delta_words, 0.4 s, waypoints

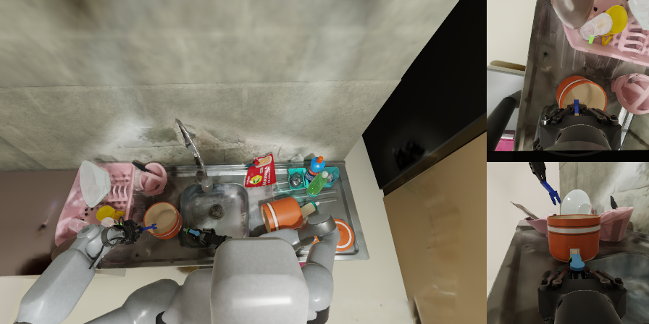R -245 1229 256, -92 25 31, 32 -1 95, 20. L -420 1039 227, 8 95 31, -28 -27 92, 10. Camera 1378, 1 88 47, 100 -1 0

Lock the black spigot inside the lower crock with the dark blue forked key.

R left 1 away 1 tipaway 0 close 11 L right 44 up 2 away 50 tipnear 12 cw 25 tipleft 11 close 10
